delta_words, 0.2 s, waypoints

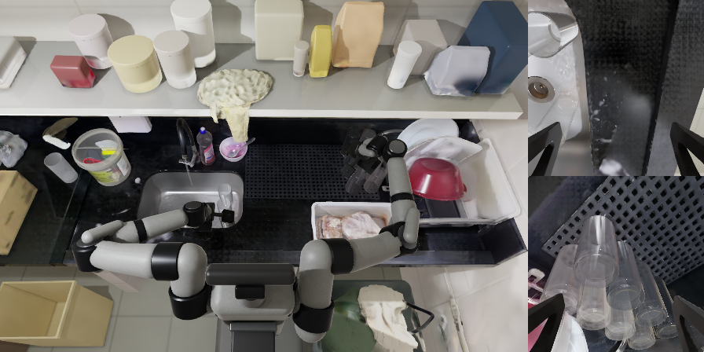R 351 1032 688, 3 98 19, -74 -11 66, 89. L -217 1138 472, -1 100 -3, 2 -3 -100, 89. Camera 1235, 0 85 52, 100 0 0

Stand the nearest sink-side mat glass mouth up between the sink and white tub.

R right 5 down 5 near 5 tipnear 2 ccw 1 tipright 3
